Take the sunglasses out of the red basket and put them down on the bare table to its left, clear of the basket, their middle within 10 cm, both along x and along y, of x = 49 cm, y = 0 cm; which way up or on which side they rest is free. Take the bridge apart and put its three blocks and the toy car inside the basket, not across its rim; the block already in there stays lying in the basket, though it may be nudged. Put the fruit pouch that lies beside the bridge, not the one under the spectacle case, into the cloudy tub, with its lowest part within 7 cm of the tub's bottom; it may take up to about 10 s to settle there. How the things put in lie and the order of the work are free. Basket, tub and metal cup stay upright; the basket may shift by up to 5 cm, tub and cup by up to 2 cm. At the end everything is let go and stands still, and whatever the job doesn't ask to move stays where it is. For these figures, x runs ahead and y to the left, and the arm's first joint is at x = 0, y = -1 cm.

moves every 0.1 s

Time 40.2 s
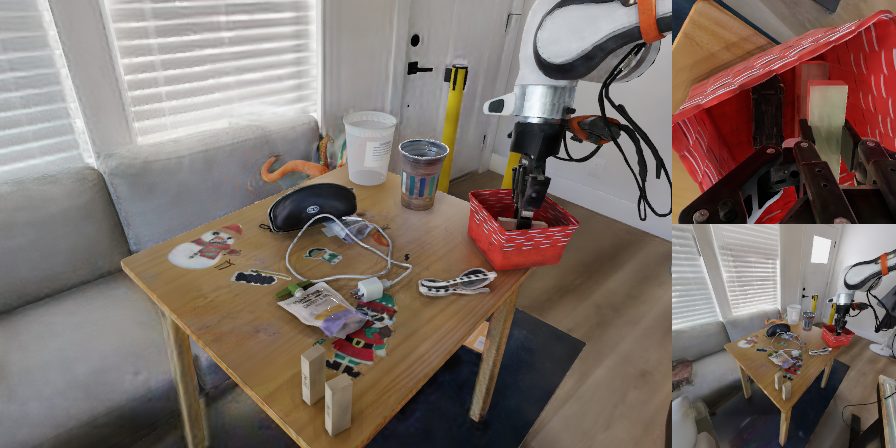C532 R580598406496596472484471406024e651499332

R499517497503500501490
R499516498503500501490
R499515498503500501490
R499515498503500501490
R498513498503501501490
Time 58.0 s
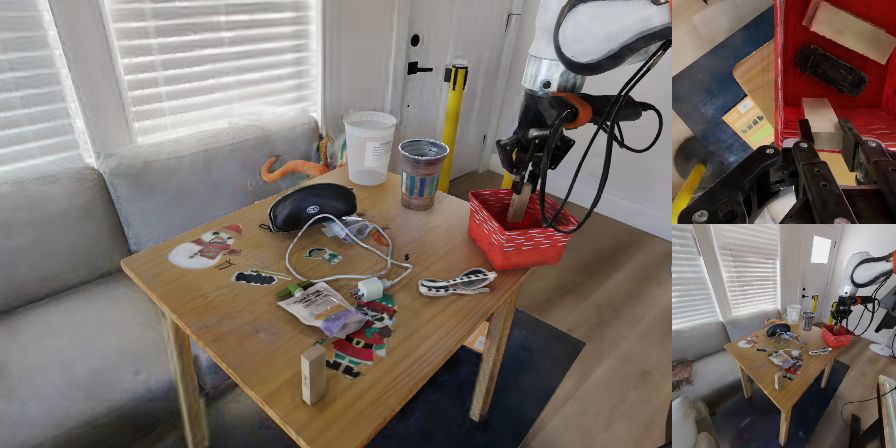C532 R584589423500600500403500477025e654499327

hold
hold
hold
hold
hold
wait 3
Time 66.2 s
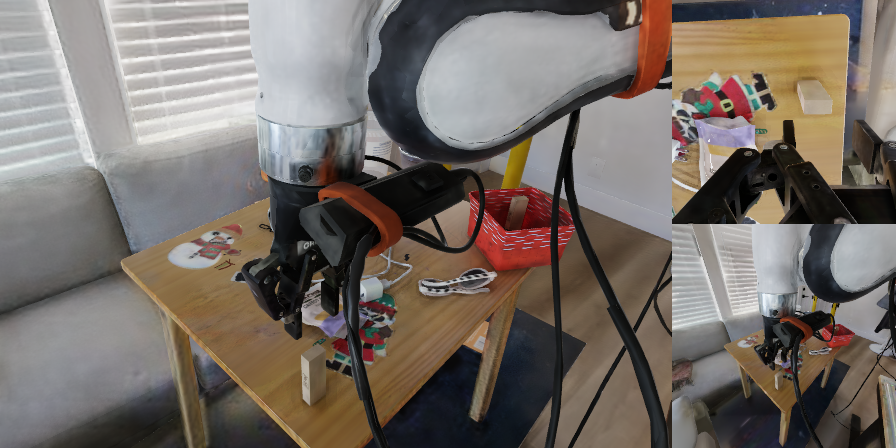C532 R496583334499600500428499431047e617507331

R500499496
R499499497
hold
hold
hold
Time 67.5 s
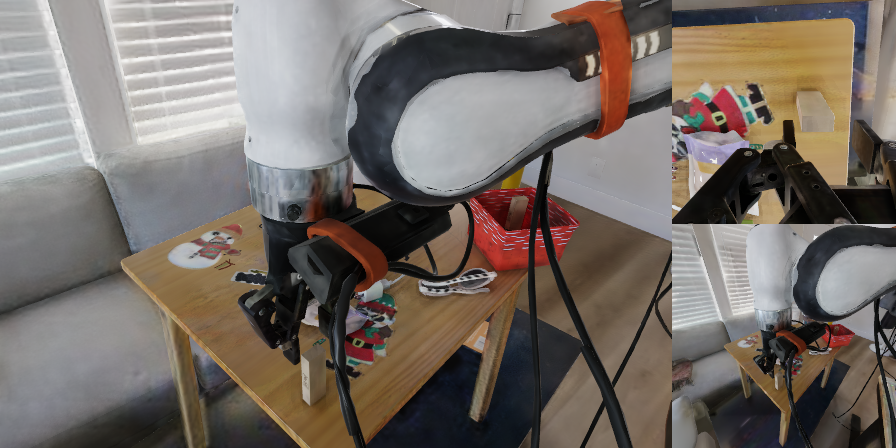C532 R495592333502600499427501431047e613509332

R500527500
R500516501501500503460
R501509501501500503460
R501504501501500503460
R501502501501500502466
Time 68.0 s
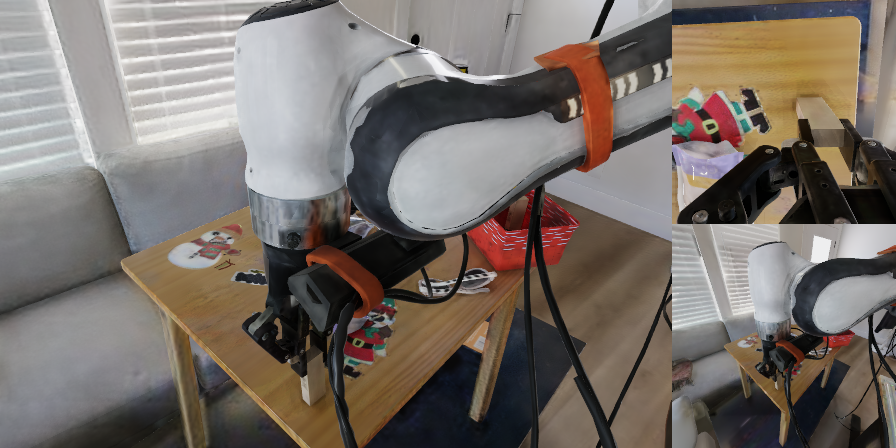C532 R495597332502600499428501431025e612509332

R502502501501500502475
R502502501501500502475
R502502501501500502475
R503502501
R504489501
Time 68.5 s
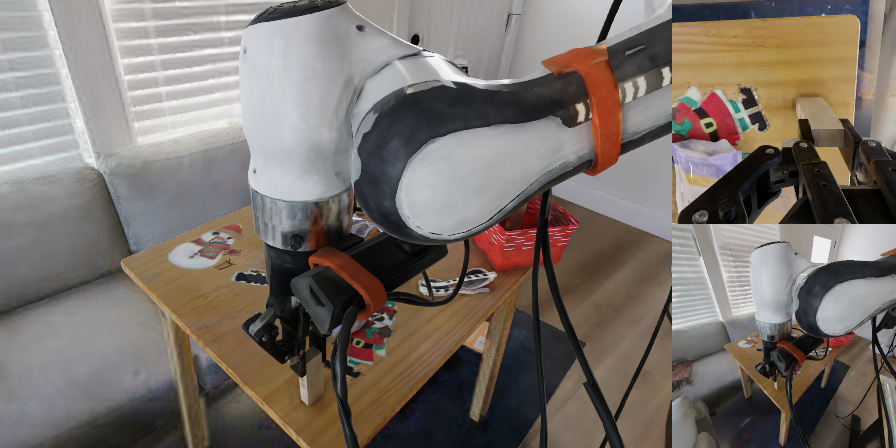C532 R495597332500600500428500431025e613509332

R504477501
R504464501
R505455501
R504463500
R503474499
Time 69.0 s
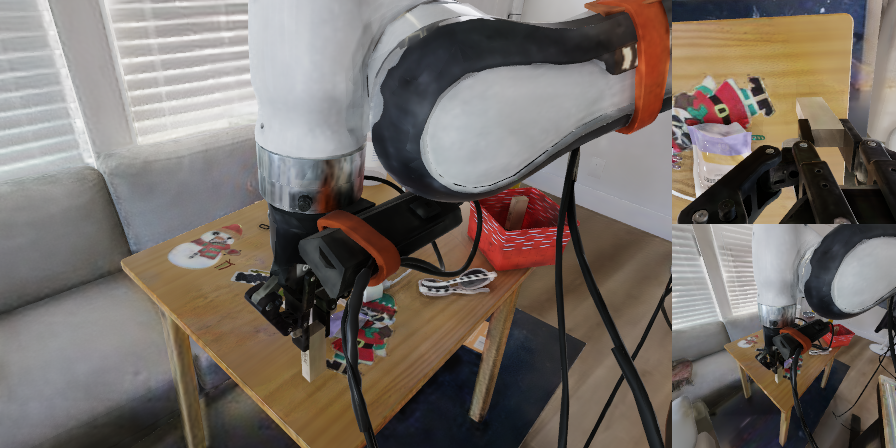C532 R496587333498600502427500431025e617507330

R502487498498500498490
R501494498497500497490
R500495498497500497490
R500495498497500498490
R498496497497500498490
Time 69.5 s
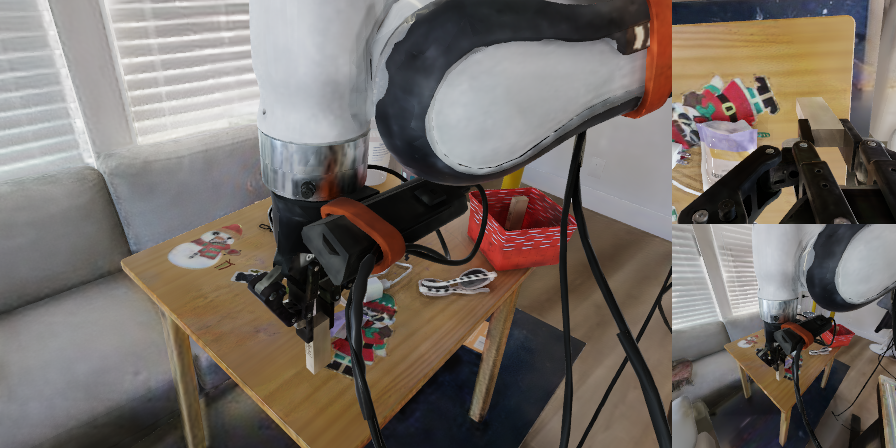C532 R497585334499600502427501431025e617507330

R497497496
R497499497
R497501498
R498502499
hold
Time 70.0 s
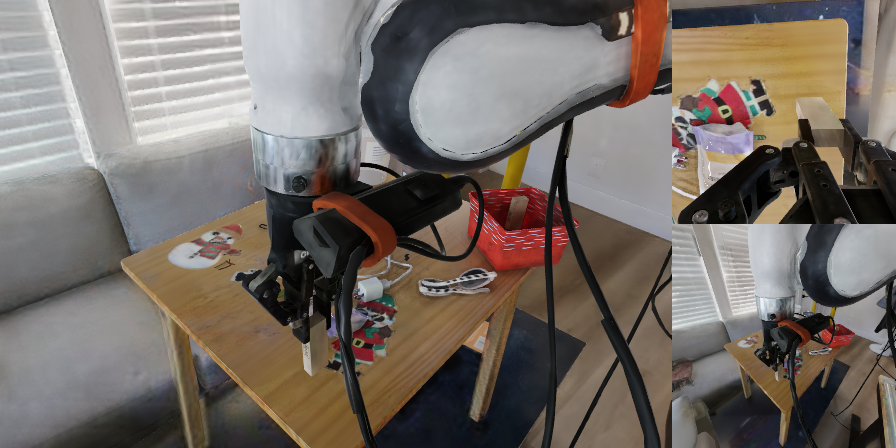C532 R496584333500600500427500432025e616507331

hold
hold
hold
hold
hold
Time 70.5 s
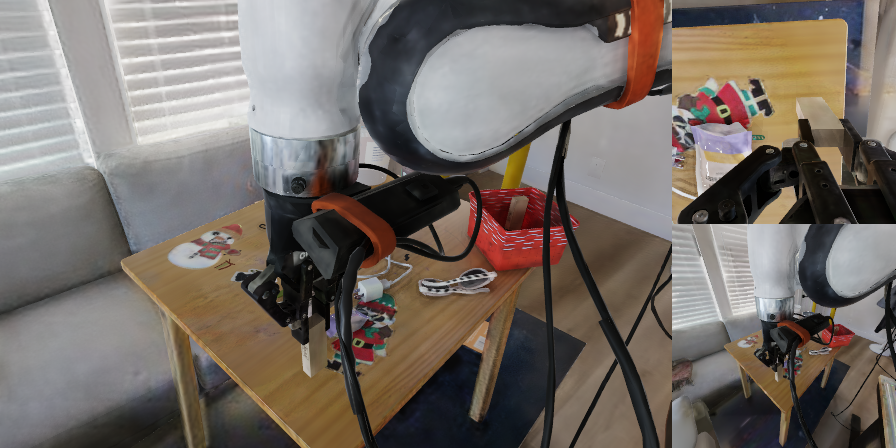C532 R496585333501600500427500431025e615507331

hold
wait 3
R511495511500496501490
R520491521500492501490
R529487531501489500490
R536486536501488500490
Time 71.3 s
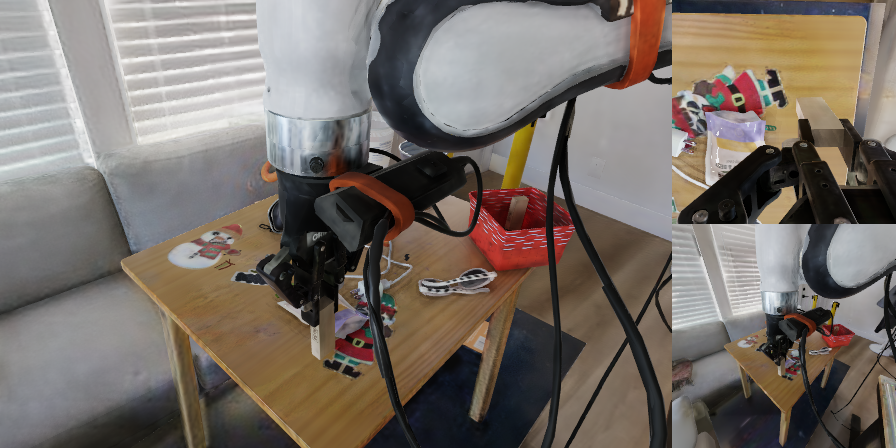C532 R499582339500600499433500426025e619506331

R539486536501488500490
R540488535501488500490
R541489534501488500490
R540490534501487500490
R539490533500487501490
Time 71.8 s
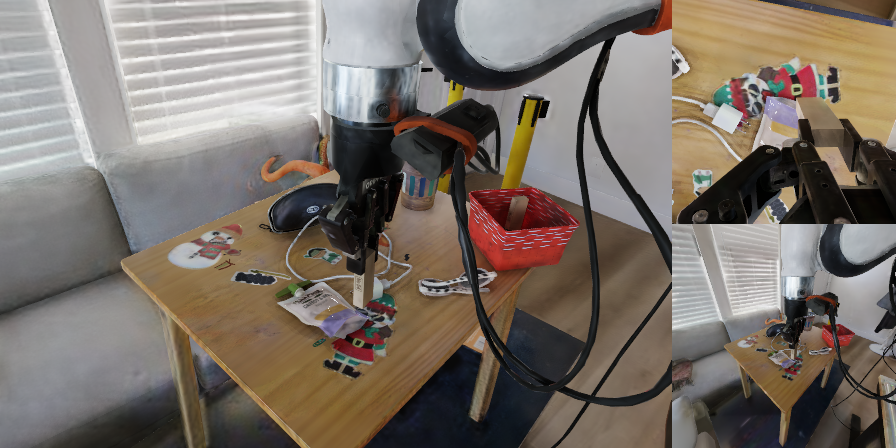C532 R511576353500600499446500416025e628502330

R539490533500487501490
R539490533501487500490
R539491533501488500490
R538491532501488500490
R537491533501487500490
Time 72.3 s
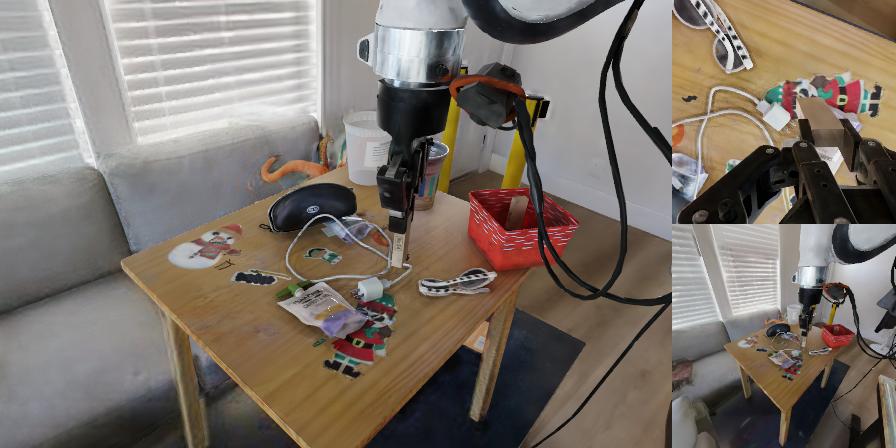C532 R523571366500600499461500408025e637500328

R537491533501487501490
R536492533501487501490
R536493533501487500490
R536493533501488500490
R536495533501488500490
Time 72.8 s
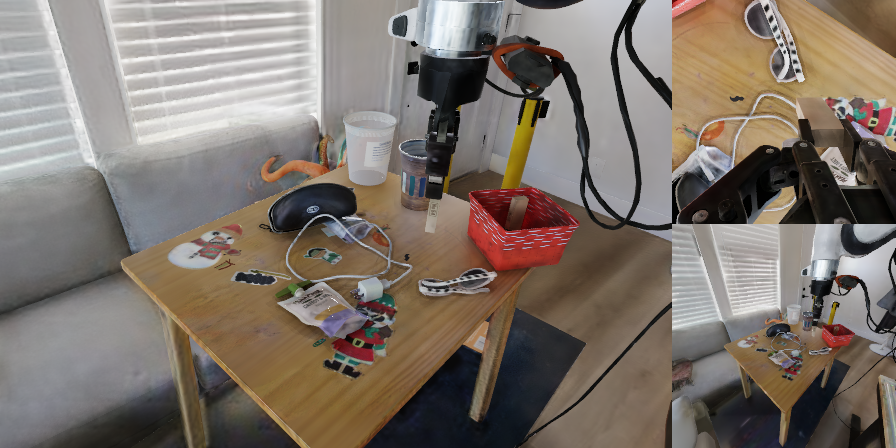C532 R535566380500600499477499403025e643499327

R536496534501487500490
R535497534501487500490
R535499534501487500490
R535500535501487500490
R535501535502487500490
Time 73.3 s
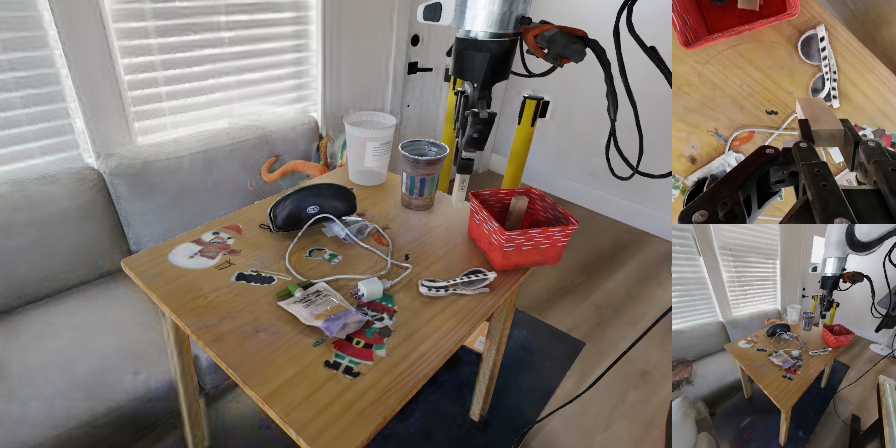C532 R547564393499600498494498400025e647499327

R536502536502487500490
R536502536502487499490
R536503536502487499490
R536505537503487499490
R536507538503486499490
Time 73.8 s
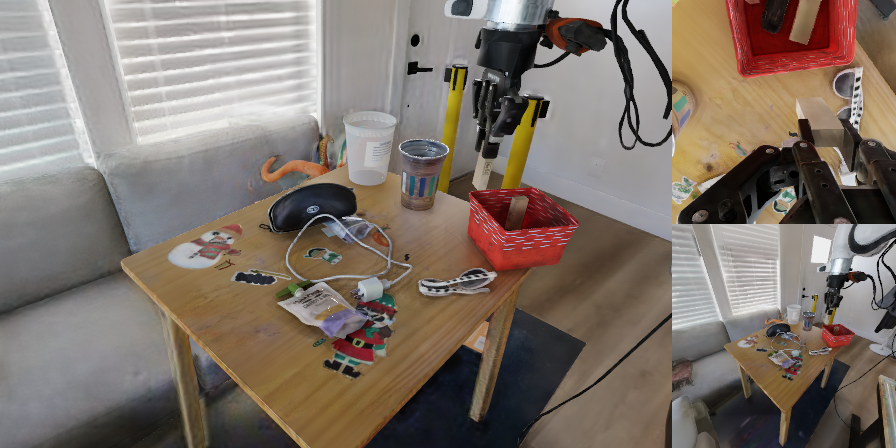C532 R559564406498600497511497401025e650499328

R536508537504486498490
R527522529504490498490
R518535522504494498490
R510544516505496498490
R506535512505497498490
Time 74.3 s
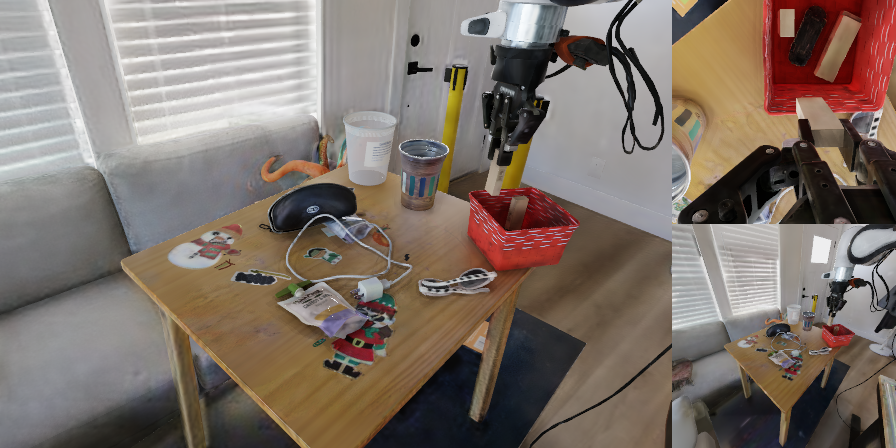C532 R567572413499600496521496402025e651499329

R503532509505498498490
R502528508505499499490
R501527507505500499490
R501526507505500499490
R501523507505500499490
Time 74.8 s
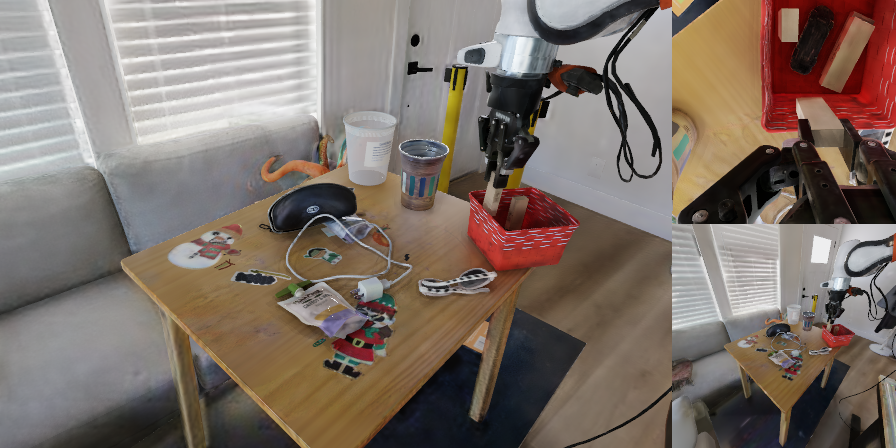C532 R567581413499600496522496402025e650499329

R501519507505500499490
R500517507505500499490
R500515507505500499490
R500515507504500498490
R500515507504500498490
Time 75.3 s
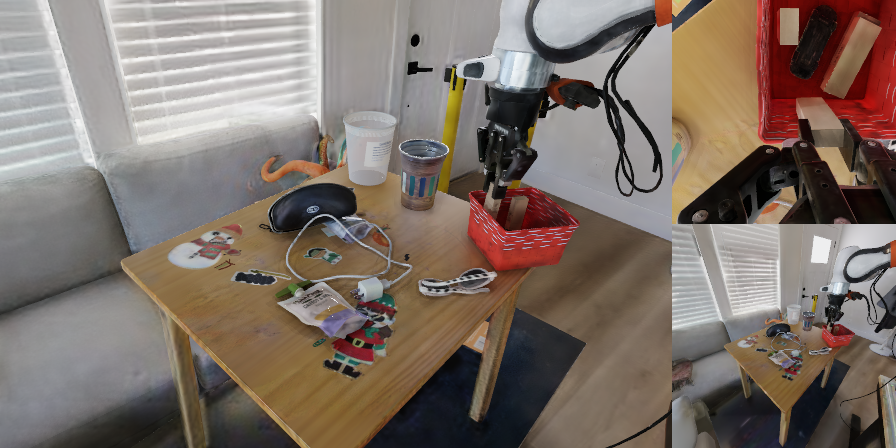C532 R568585413499600496522496402025e650499329

R499513507505500499490
R499510508505500499490
R499508507505500499490
R499506507505500499490
R499505507505500499490
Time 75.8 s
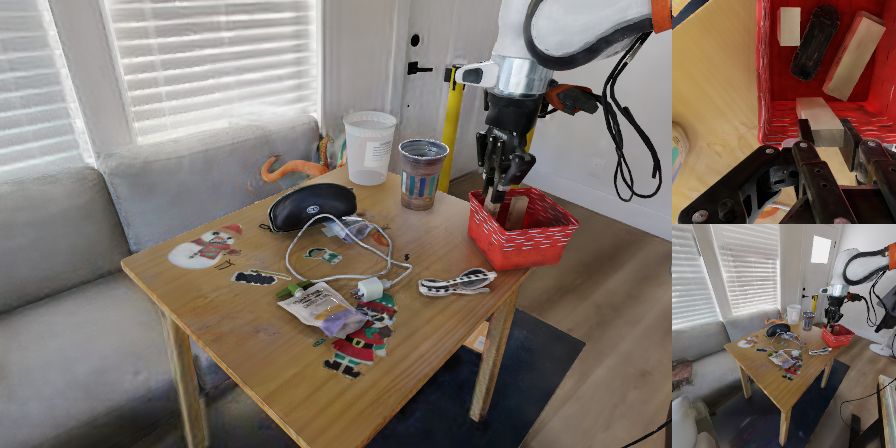C532 R567587413499600497522497402025e650499329

R499505507504500499490
R500504506504500498490
R501503504
R501502503
R500501502
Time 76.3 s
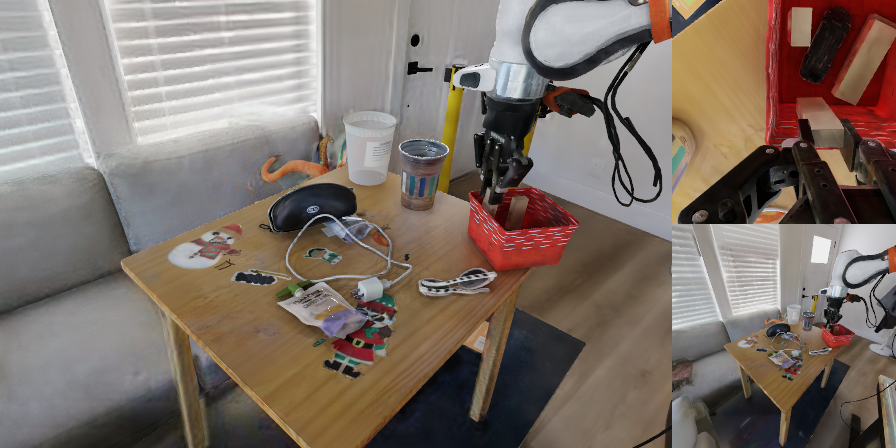C532 R567588414500600500523500403025e650499329

hold
hold
hold
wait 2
R500509501
R500520502
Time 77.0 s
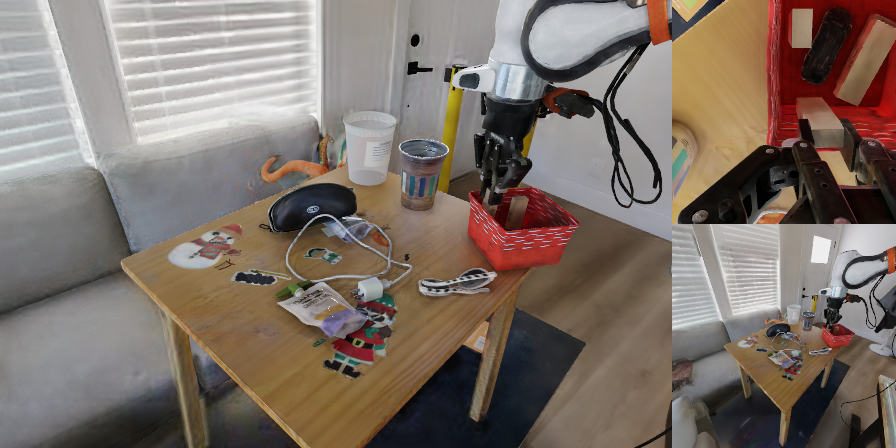C532 R567589415500600501522501402025e649499329

R500522502
R501521501
R501513500
R501505499
R501501499500499501514
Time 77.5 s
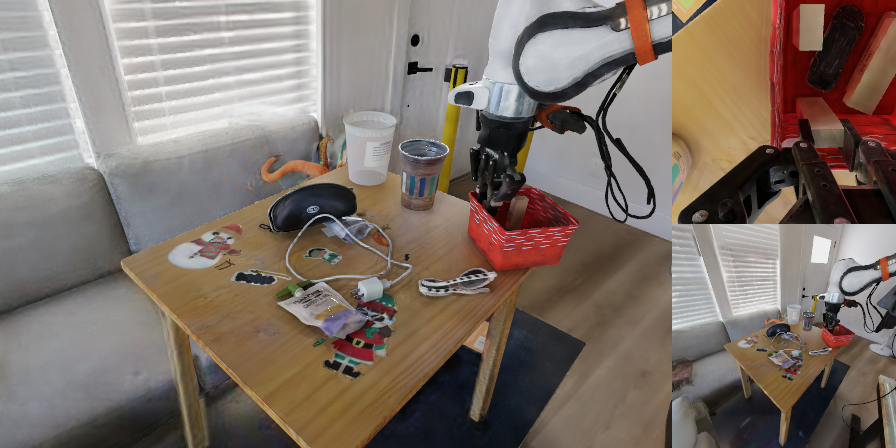C532 R567595415501600500522500402025e648499331

R501499499500500501512
R502499498500499501512
R502499498499499501505
R502499498
R502499498
R502499498
R501499498
R501499498
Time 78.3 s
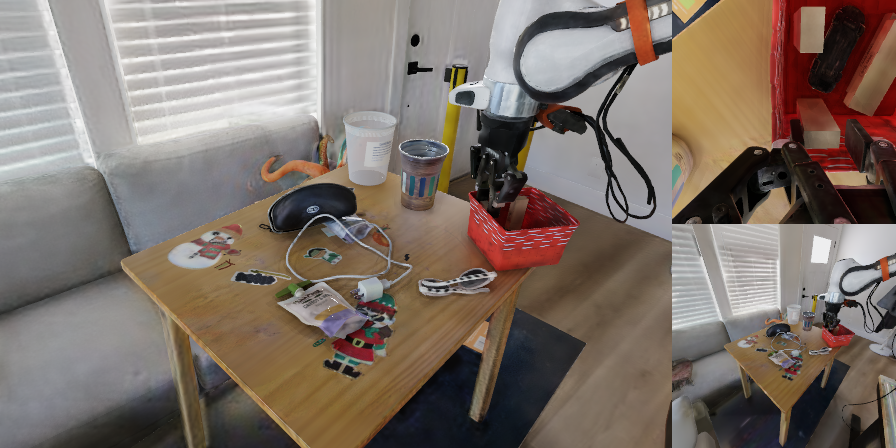C532 R567595416501600500522500402037e648499331

R500499498
R499499498
R499500498
R498500498
R498477497
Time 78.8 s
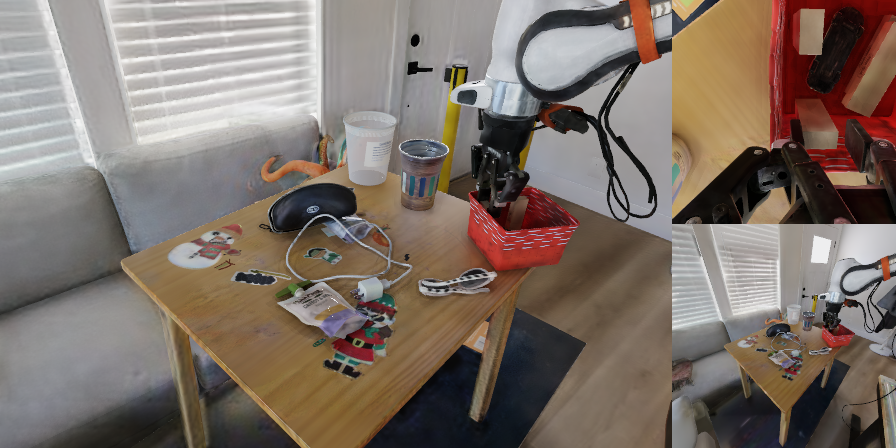C532 R568595415500600500523500403037e649499330

R497453497
R487448489501506503500
R476451481502511506500
R468470473503516508500
R464486467503519508500
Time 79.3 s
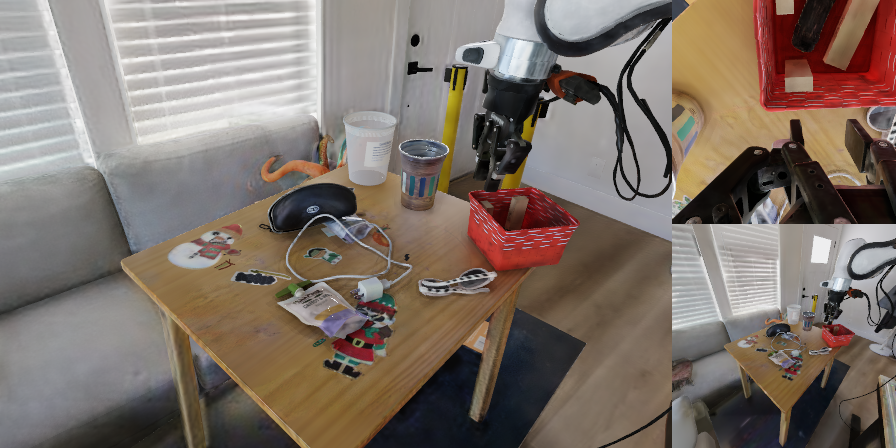C532 R561580410492600503515504401037e653499326

R462497467503520509500
R463503467504521510500
R464504467504521510500
R464503467504521511500
R469501471503519510500
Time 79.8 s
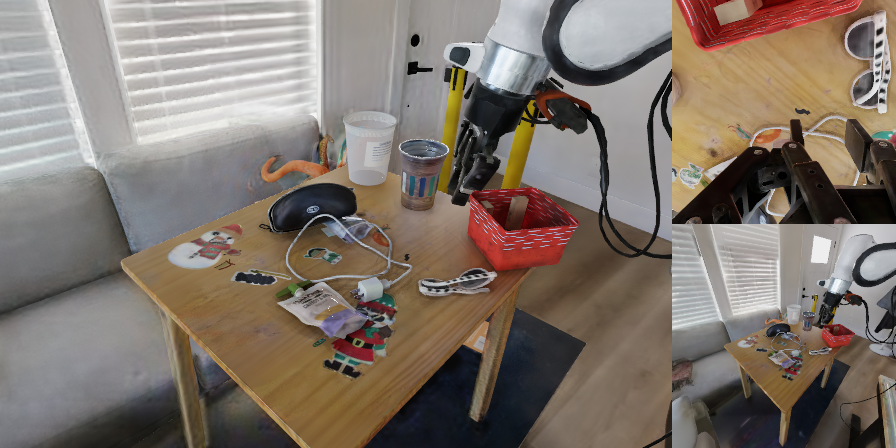C532 R548579399481598509494508401037e655499321

R469501471503519510500
R468502471503520510500
R465504469504521511500
R464506468504521511500
R465508469505521511506
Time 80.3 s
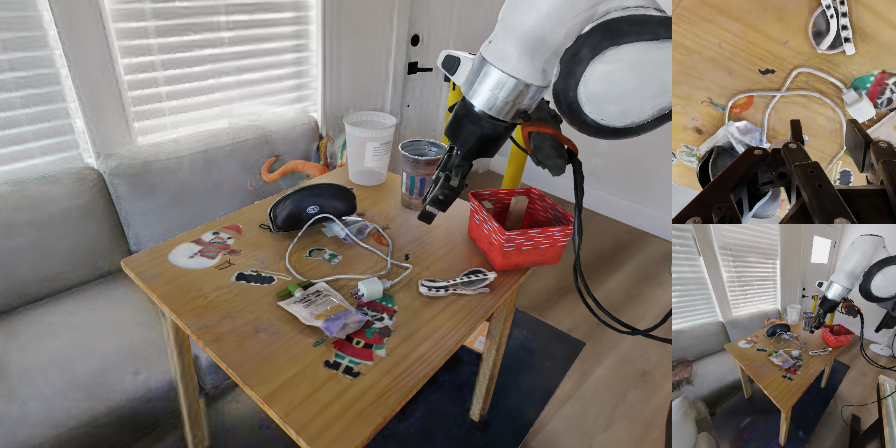C532 R533580386469593519468509406038e656499317

R467510471505521511506
R467512474506521510515
R467513475506521510511
R466516476505521511519
R463518476504521511510
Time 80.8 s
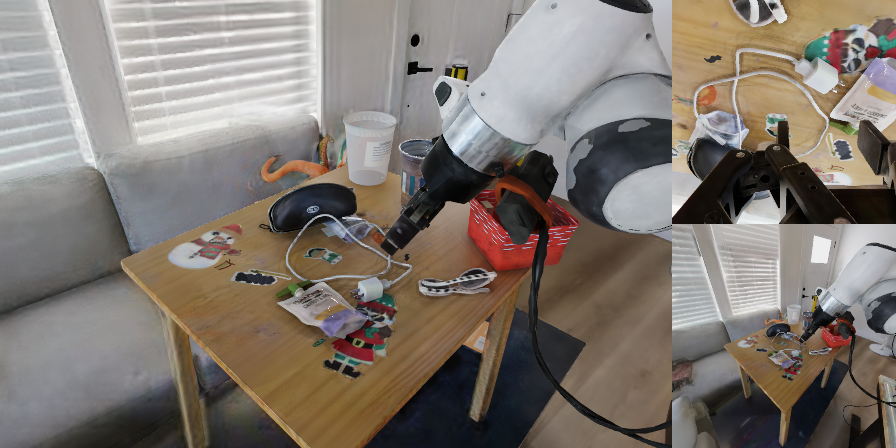C532 R522583375463588532448509415054e653499313

R463520477504520511520
R464520480503518511512
R469516485502514509510
R471512488501512508516
R473507491501511507514
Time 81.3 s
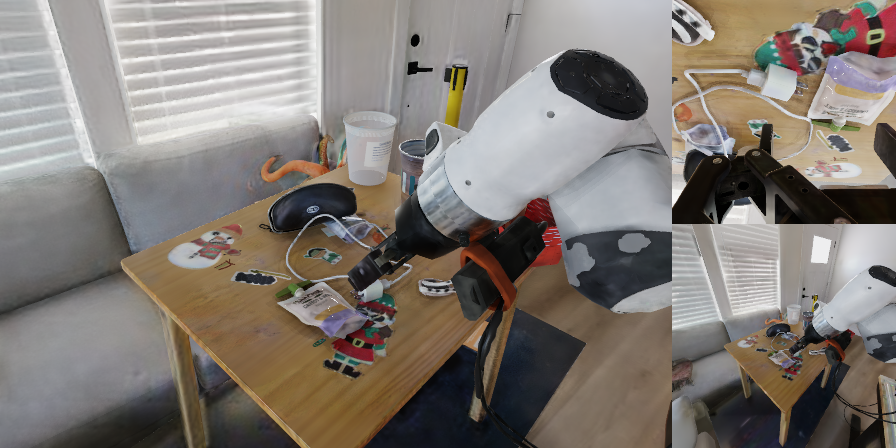C532 R514590366462581544431506428075e646500312

R473505492501509507514
R475504492500508506506
R478503494500507505500
R480502495500506504500
R482502496500506504500
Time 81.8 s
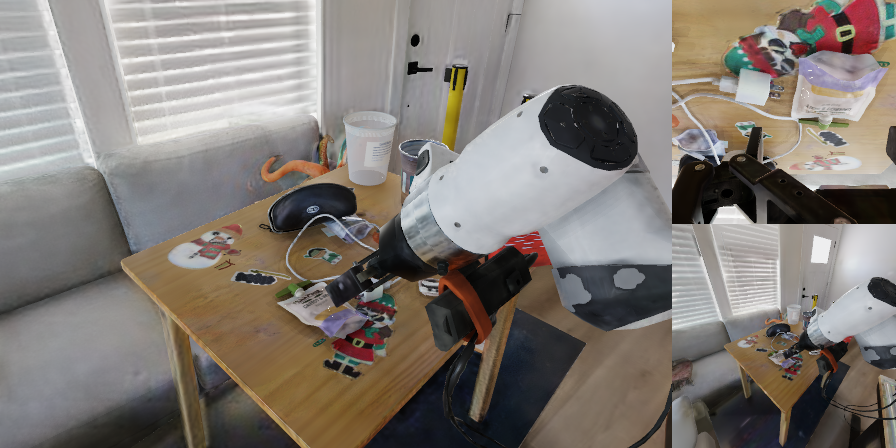C532 R508593362460578548425503433089e641500313

R482502497500506504500
R483501497500506504500
R484500498500505503500
R486499499500504502500
R488498501500504502500
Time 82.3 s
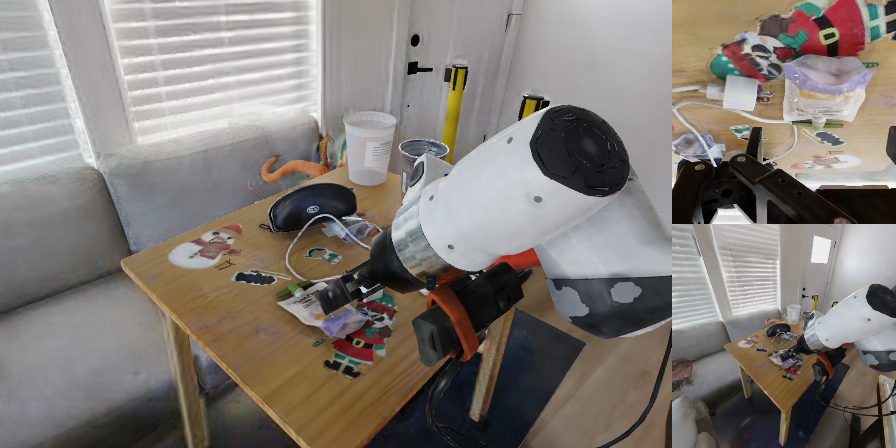C532 R506594360460577550423501436089e639500315

R489497502500503502500
R490497502
R490496502
R492497501
R494499500
